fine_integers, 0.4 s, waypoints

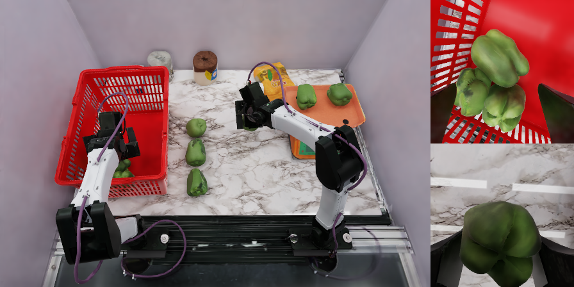R 413 -92 105, 60 6 -80, 11 -99 1, 73. L 258 396 124, 44 39 -81, 40 -89 -22, 103. Camera -159 45 959, 49 0 -87, 0 -100 0
41267,-9177,10482,-29539,-1702,-9887,7272,25825,39626,12415,-26696,-4731,-7467,10329

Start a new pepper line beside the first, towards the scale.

43596,-1805,5372,-29006,-142,-11701,3249,25826,39613,12424,-26688,-4735,-7476,10356
